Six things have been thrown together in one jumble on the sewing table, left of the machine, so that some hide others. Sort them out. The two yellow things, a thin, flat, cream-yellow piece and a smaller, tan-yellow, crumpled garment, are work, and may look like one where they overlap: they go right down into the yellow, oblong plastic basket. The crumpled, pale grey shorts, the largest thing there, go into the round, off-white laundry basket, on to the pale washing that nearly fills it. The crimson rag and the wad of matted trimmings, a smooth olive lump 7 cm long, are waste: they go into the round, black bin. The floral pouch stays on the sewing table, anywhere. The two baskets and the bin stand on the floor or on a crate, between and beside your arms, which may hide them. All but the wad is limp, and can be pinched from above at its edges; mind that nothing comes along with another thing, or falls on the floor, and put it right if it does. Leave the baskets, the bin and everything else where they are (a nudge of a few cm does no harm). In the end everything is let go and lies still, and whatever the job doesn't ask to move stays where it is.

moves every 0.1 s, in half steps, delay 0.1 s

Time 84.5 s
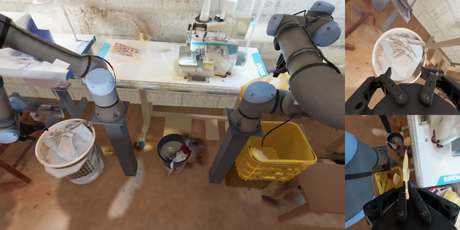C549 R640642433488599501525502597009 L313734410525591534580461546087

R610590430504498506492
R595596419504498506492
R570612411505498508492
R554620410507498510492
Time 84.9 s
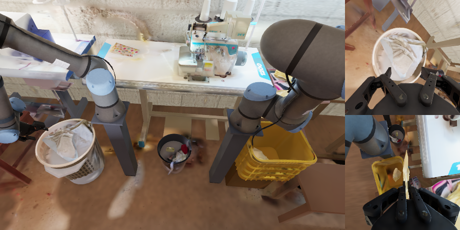C549 R659660420485599505524499597009 L313734410525591534580461546087

R531634418507496512492
R517640425507494512492
R499646432509494509492
R492646434511496509492
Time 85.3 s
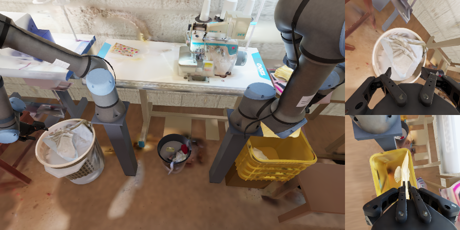C549 R664682407480598508521496598009 L313734410525591534580461546087

R483644431513496507492
R479642425515496507492
R475638422516496503492
R475634420518498503492
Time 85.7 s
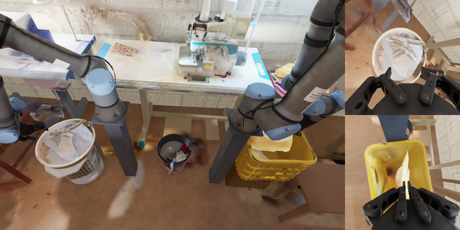C549 R661711392475595517518487598009 L313734410525591534580461546087

R483626459518498501492
R492620497518500499492
R501600550516498497492
R505584570514500499492
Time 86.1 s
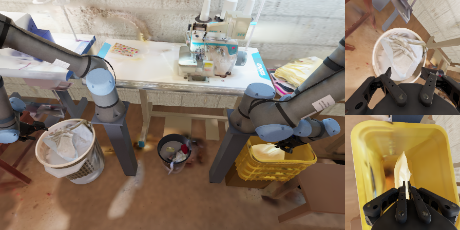C549 R659733389476593527517476596009 L313734410525591534580461546087

R508568584510498499492
R507566576510500499491
R504566554510498497492
R502570536512498497492
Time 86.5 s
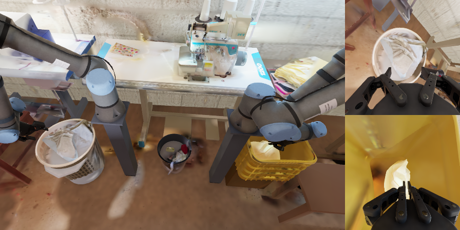C549 R661745403477591533516470594009 L313734410525591534580461546087

R499570514510498497492
R498568504510498497492
R497558492508498497492
R497548488508498497492
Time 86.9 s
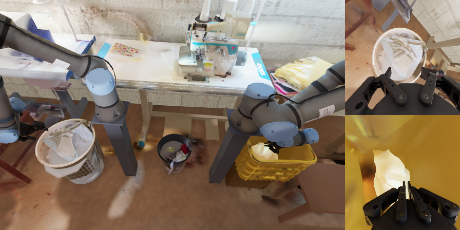C549 R661756405479590538514464592009 L313734410525591534580461546087

R497526492506500500538
R498512496502500500538
R498502500500500500538
R500502500500500500526
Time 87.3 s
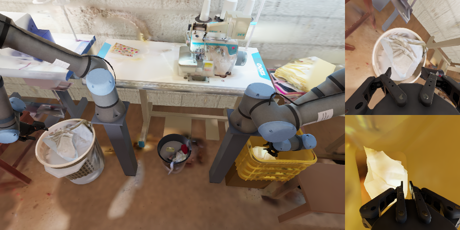C549 R661761404479589540513462591027 L313734410525591534580461546087

R496502500500500502513
R496502500
hold
hold
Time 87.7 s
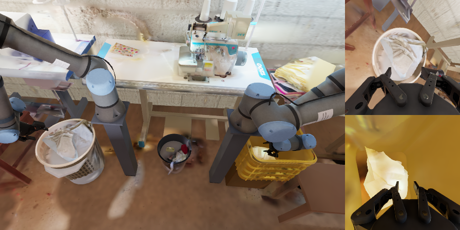C549 R660761404479589540513462591047 L313734410525591534580461546087

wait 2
R502486496
R503470492
R511436485494500496500
R517416481487500493500
R533388480471500486500
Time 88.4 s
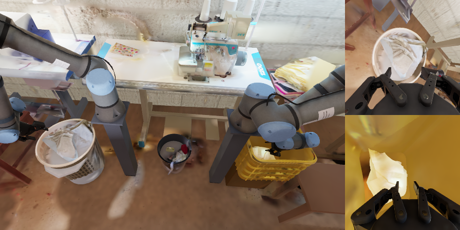C549 R661754402480590538513464592047 L313734410525591534580461546087

R545378481459500481500
R553366490459498481500
R552368498465498486500
R544364505477500492540
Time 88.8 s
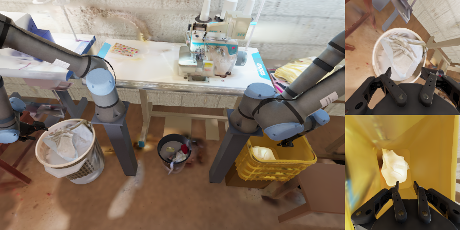C549 R669731399489598516510485598047 L313734410525591534580461546087

R535362508485500493540
R513376509500500498540
R497394512508500499527
R487428511514500503514
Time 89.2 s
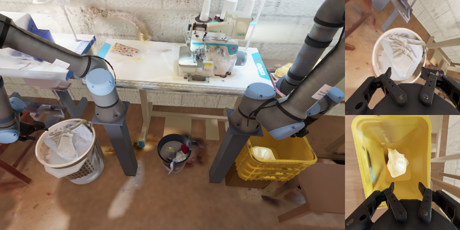C549 R674706401492599510509491599087 L313734410525591534580461546087

R486448507514500503500
R488476501508500503500
R496488500
hold
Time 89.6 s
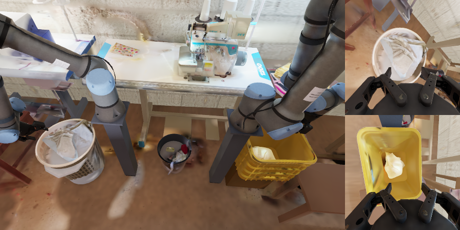C549 R672699401490598516509485598088 L313734410525591534580461546087

hold
hold
hold
hold
